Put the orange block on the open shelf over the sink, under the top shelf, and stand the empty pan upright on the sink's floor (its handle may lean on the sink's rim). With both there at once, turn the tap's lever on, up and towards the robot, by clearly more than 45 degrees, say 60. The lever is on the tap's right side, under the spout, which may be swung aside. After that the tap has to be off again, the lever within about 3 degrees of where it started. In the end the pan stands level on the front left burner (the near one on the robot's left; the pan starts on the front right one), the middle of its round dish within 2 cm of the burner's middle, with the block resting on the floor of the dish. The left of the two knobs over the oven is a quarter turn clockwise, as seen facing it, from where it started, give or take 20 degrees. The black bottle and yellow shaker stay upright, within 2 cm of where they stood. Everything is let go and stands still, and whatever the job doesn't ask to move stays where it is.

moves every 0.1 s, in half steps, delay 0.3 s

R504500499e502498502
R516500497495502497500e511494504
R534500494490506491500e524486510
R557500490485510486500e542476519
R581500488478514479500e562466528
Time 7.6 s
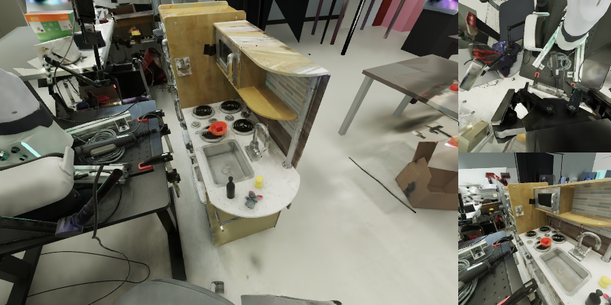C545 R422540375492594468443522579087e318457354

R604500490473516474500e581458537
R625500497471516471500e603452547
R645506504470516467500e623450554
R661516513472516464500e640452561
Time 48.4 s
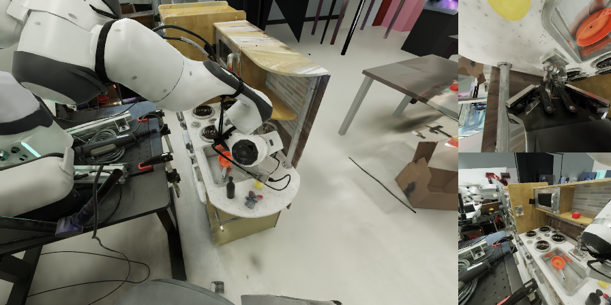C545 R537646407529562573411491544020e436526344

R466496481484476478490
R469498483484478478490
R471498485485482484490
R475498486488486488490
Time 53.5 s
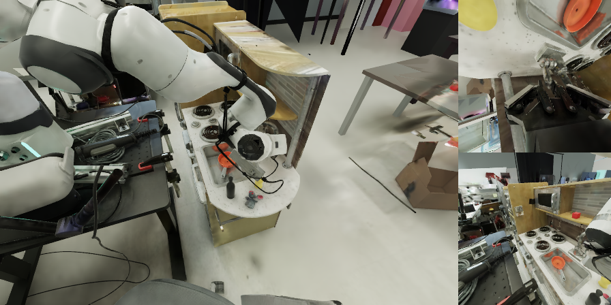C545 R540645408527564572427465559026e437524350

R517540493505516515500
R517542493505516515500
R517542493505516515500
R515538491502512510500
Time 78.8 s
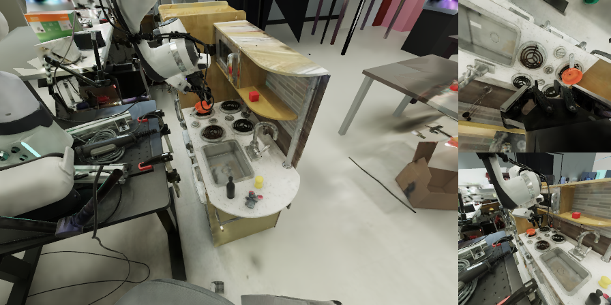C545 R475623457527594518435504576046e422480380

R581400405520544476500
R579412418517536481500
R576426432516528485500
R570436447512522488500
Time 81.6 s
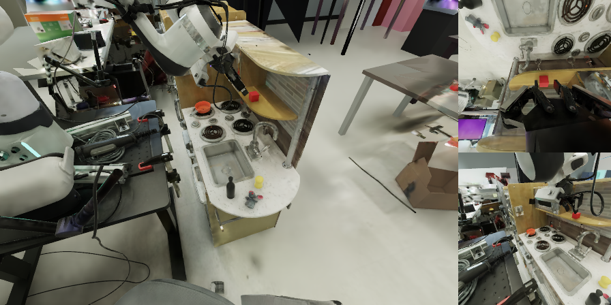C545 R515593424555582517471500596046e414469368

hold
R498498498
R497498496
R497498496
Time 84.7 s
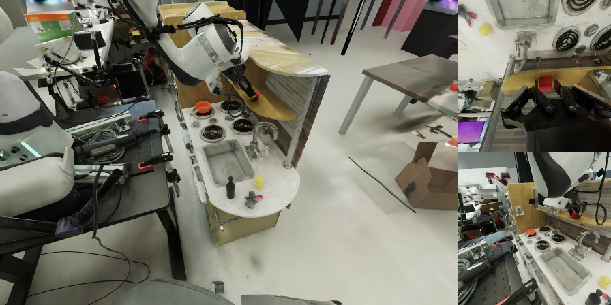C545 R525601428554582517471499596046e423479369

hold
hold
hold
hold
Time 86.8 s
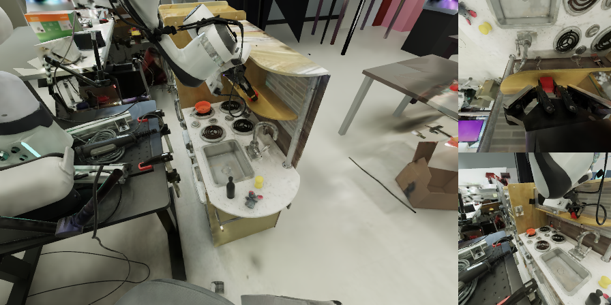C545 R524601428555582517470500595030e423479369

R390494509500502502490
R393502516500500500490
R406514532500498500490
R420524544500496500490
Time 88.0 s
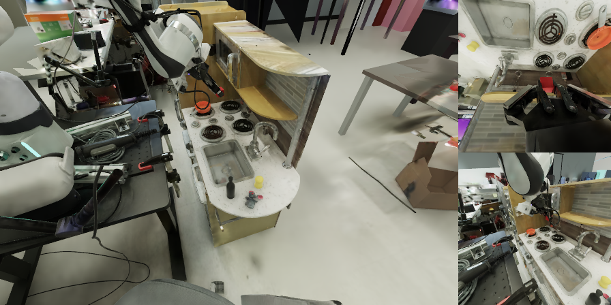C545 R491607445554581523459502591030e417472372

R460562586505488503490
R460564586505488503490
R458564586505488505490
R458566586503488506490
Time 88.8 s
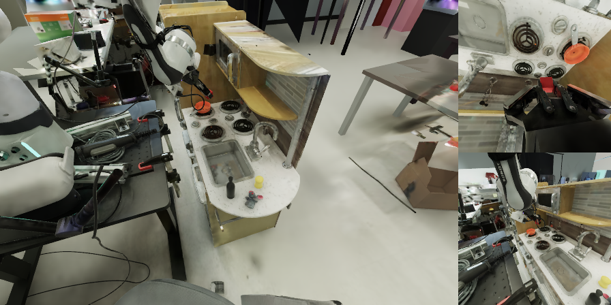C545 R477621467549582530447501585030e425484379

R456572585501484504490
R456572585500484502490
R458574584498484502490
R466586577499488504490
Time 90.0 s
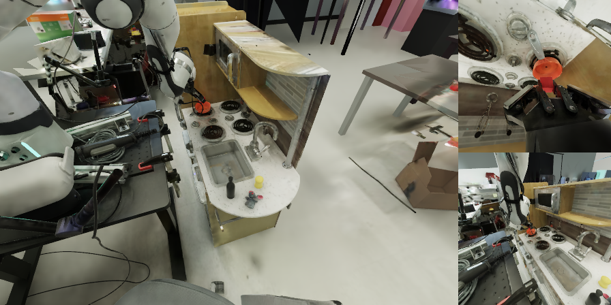C545 R464645495544582538435500576030e432510394

R493546509
R493542507
R493542505
R490544504
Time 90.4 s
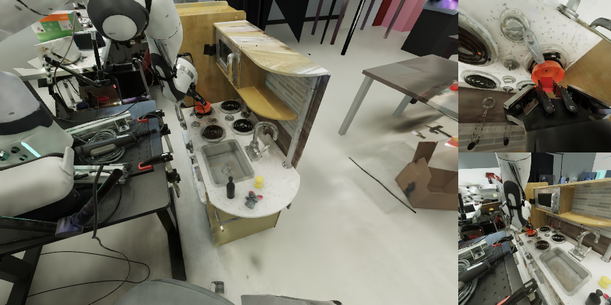C545 R465650496543582538435499576030e433516395

R490546504
R488544502
R488538502
R490532502
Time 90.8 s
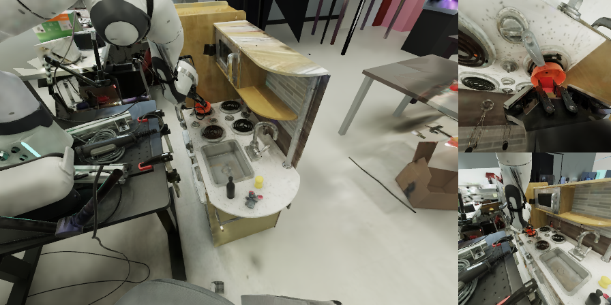C545 R465653497543582538435499576030e433518395

R490528502
R490524502
R490522502
R492516501
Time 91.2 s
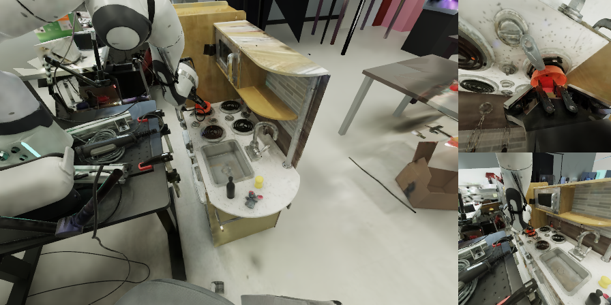C545 R465655497543582538435499576030e433521395

R496508501
hold
hold
hold
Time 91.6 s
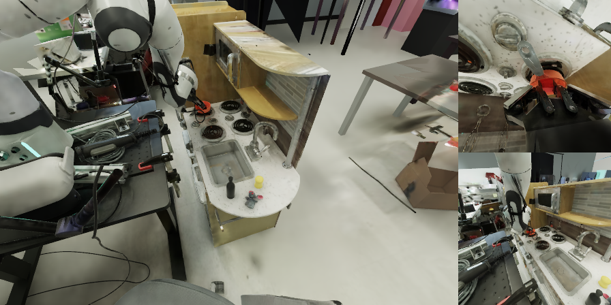C545 R464658497543582537434501575030e432522397

hold
R498498498
R498498498
hold
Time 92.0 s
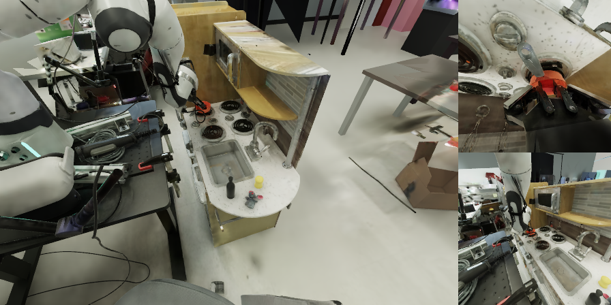C545 R464658497543582538434500575030e432522397

hold
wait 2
R500498498500500500514
R500498498500500500510
R498498498500500500510
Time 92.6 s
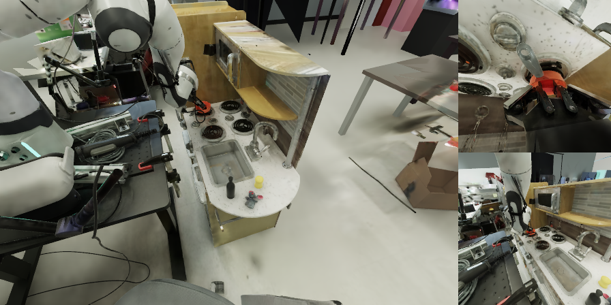C545 R464658497542582538434500575030e432523397

hold
hold
hold
hold
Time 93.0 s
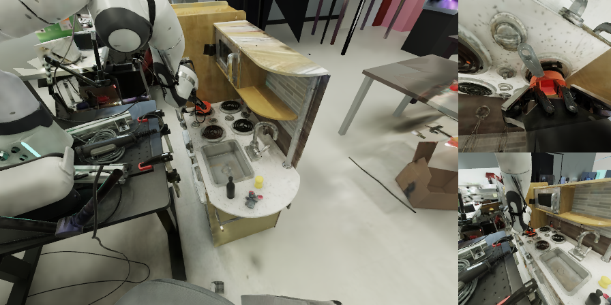C545 R464658497542582538434500575040e432523397

hold
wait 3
R497470494
R492444491
R485404482
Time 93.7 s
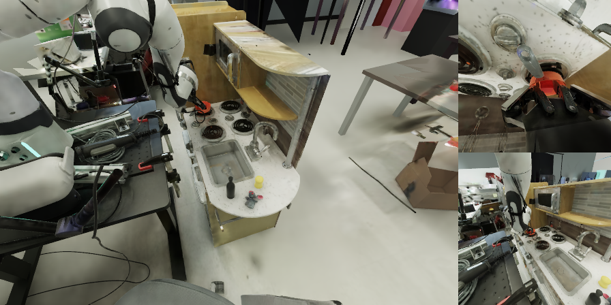C545 R464658497542582538434500575040e432522397

R481370473498502498500
R473388462497518505500
R468418453493532509500
R463456449490542514500
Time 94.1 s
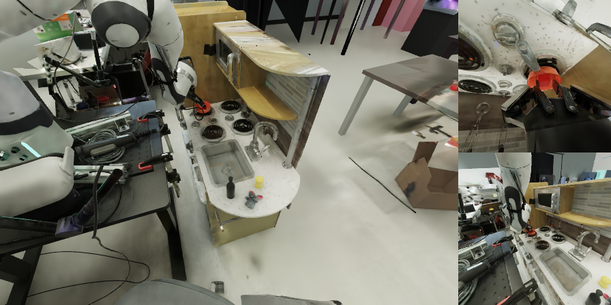C545 R462652498541582539434497575040e433517395

R459484452491548518500
R460496456493552519500
R465500459495552519500
R469498461495554519500
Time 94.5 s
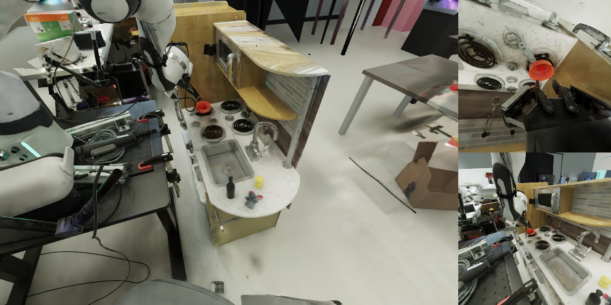C545 R457640493539586532444495582040e432505391

R471496462495554519500
R472494464495554519500
R472494464495554519500
R472494464493554519500
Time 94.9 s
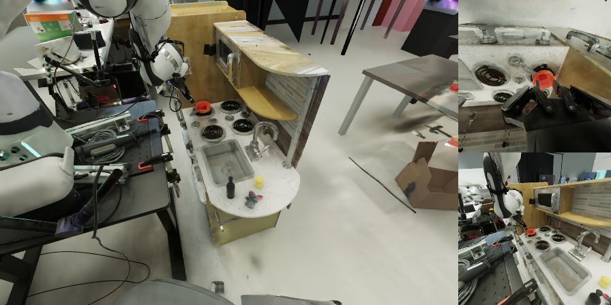C545 R450641489535592521465492593040e431503391

R470496465493556519500
R470496465493556519500
R468496467493554519500
R462504470493554519500
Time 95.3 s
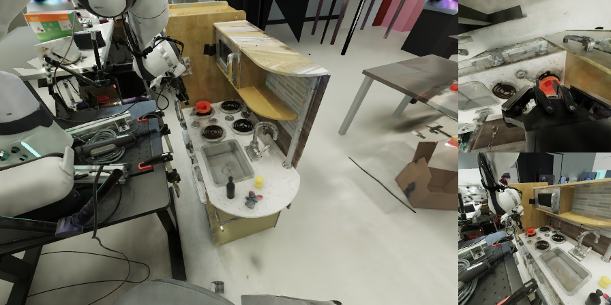C545 R445641484527596511490491599040e431502390

R457512475493554519500
R450532494494542513500
R443552514495532509500
R438568529497522507500
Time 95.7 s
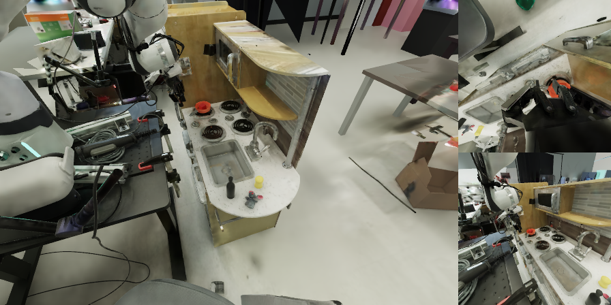C545 R439641480517599503516494599040e431502388

R452562530497516505500
R472568529496512501500
R492570526497510496500
R502572522497510494500
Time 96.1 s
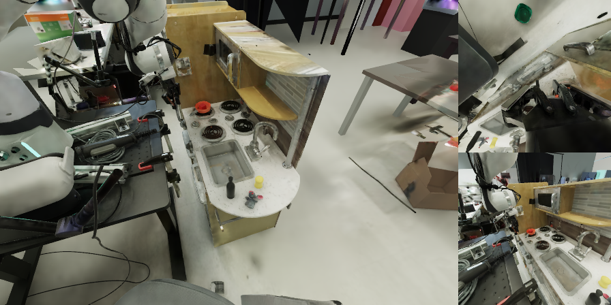C545 R430645480511599500528497596040e432505390

R504568522499508494500
R508554521499506494500
R511548518501506494500
R515544516501506494500
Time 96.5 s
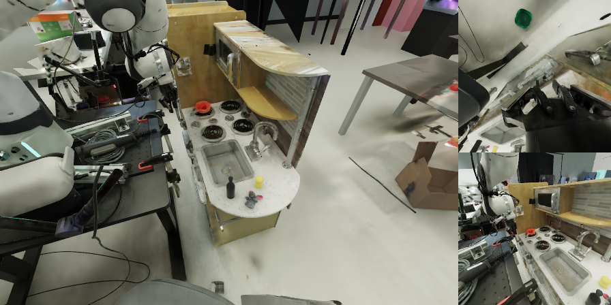C545 R425652482509600498531499595040e432510395

R516542513501506494500
R515542514501506494500
R513542514501504494500
R511542514501504494500
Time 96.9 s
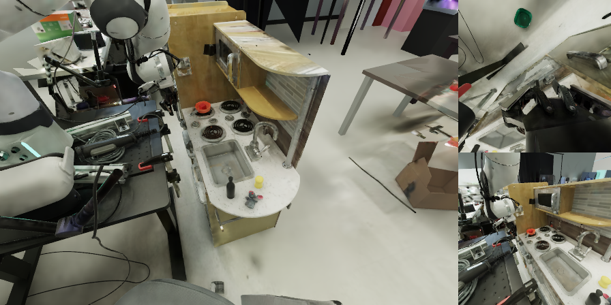C545 R425657483509600498531499595040e432514397

R511540514501504494500
R511534514501506496500
R513528514501506496500
R513524514503506495500
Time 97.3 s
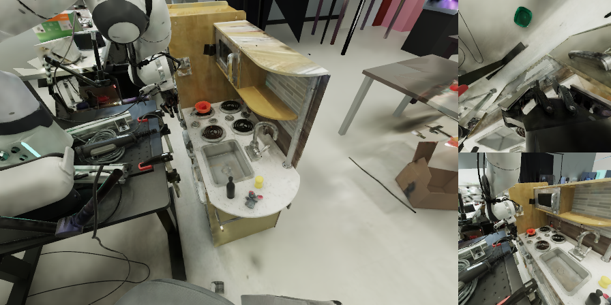C545 R425660482509600498531500595040e432517397

R513522514503504493500
R510520512501504494500
R510520512501504496500
R508518513
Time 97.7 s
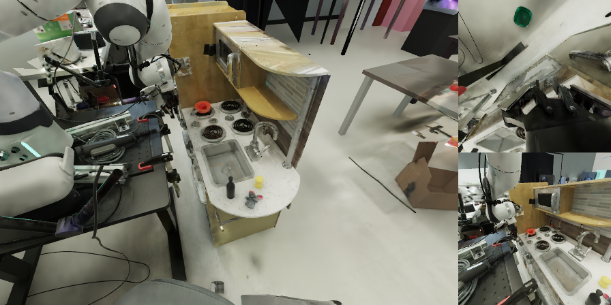C545 R425661483509600497531500595040e432518398

R506514509
R503508506
R502504502
R500498500
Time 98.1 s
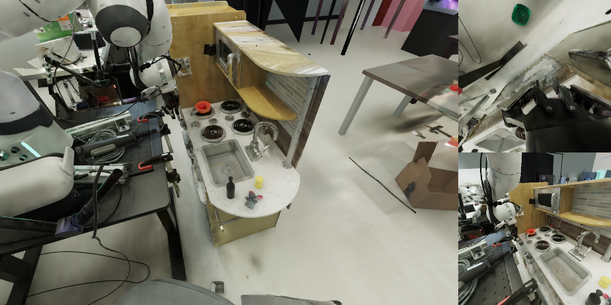C545 R426663484511599497532499595040e431519399

hold
R500496498
R500496498
R500496498
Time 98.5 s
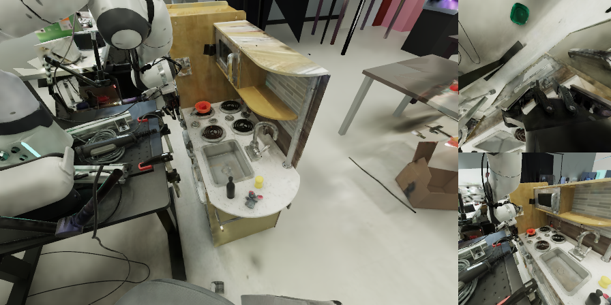C545 R427665485511599498533498594040e431521400

R500496498
R500496498
R500496498
R500496498
R500518498
R500542498
R500560498
R498572502
R497570507
R498558502
R504544497
R506528497
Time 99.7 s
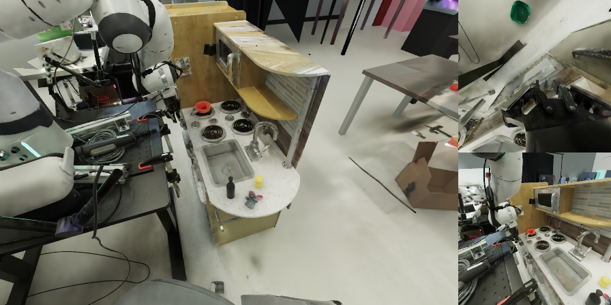C545 R427670483511599497533499595040e431524401

R507518495
R507514491
R508512486e498498502
R508516485e498502502
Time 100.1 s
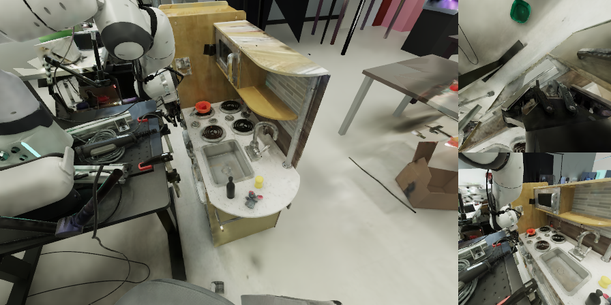C545 R427675482510599498532499595040e431528401

R508520485
R508520485
R508516486
R506516489
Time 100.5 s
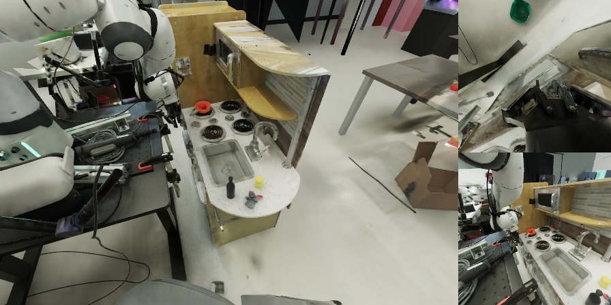C545 R427676481510599499532498595040e431528401

R506514489
R506514489
R506514489
R506514489
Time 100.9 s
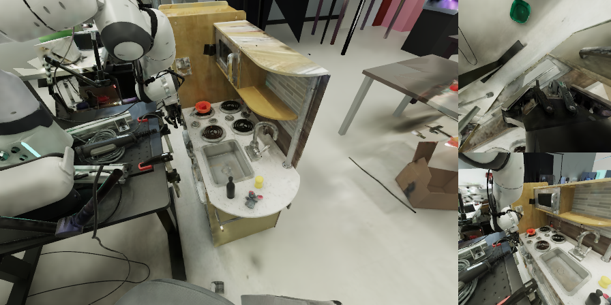C545 R427677481510600499532498595040e431529401

R506514489
R506514489
R506514489
R506514489
R506514489
R506512489
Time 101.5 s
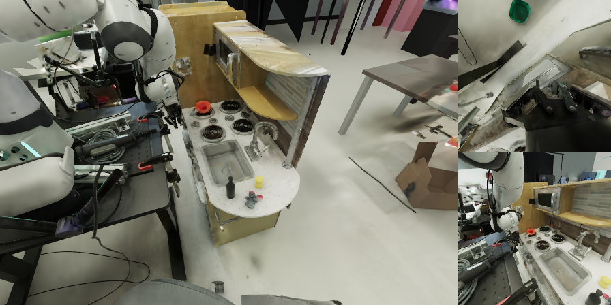C545 R427677481510599499533497595040e431528401

R506512489
R502504498
R499494508
R495480519
R493464530
R493428528
R492394522
R495360507496502499540
R496338487496500499540
R503334459494498501540
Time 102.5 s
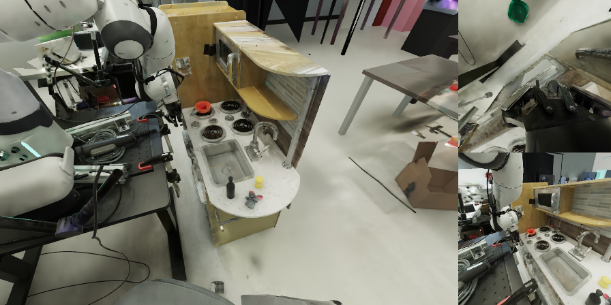C545 R427675484511599500533496594040e430527402

R511340433494498501536
R510366425492496501528
R506388428492496503519
R493422444492494503511
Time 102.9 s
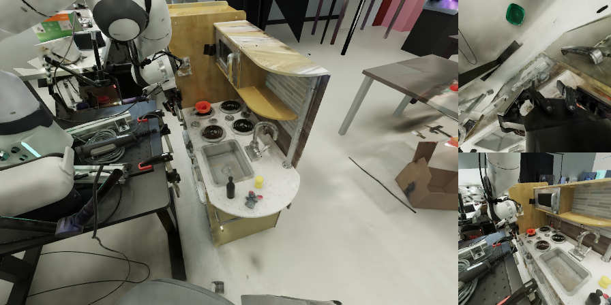C545 R430657486512599501534495594064e431515399

R484448464492494503500
R478466479492494503500
R476474488494494503500
R481476493494494503500
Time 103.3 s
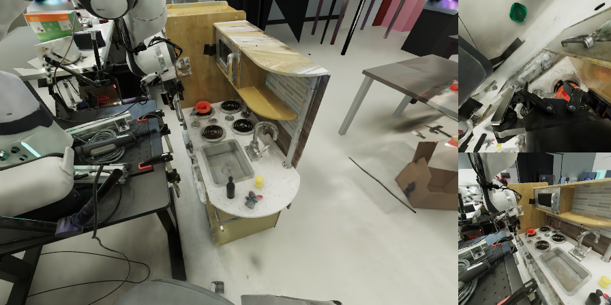C545 R434644479513599501535495593087e431503390

R483474493494494503500
R489476494494496501500
R495480495
R499488494
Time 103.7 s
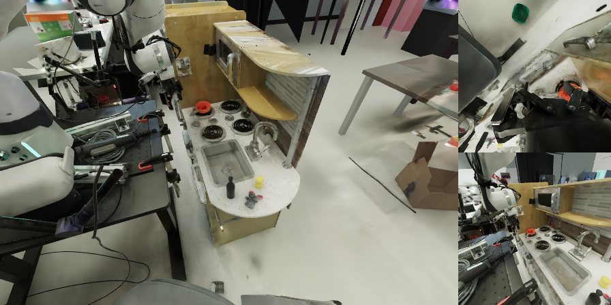C545 R432643477512599500534496594087e431501390

R501496496
R502502498
R500504500
R500506502
